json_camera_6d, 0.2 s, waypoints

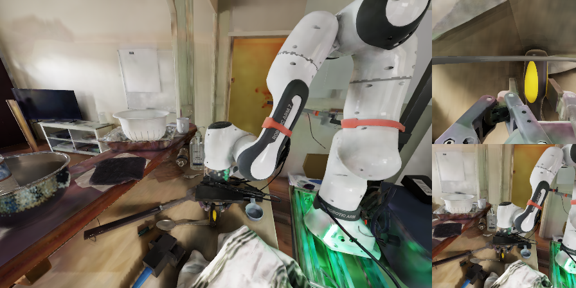R -7 261 543, -6 93 38, -100 -6 0, 39. Camera 473, 4 -93 -38
{"arm": {"position": [-0.007, 0.261, 0.543], "rotation": [-0.018, 0.375, -0.927, -0.998, -0.061, -0.005], "gripper": 0.039}}

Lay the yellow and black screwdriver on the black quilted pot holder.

{"arm": {"position": [-0.012, 0.265, 0.547], "rotation": [-0.012, 0.376, -0.927, -0.999, -0.051, -0.008], "gripper": 0.000}}
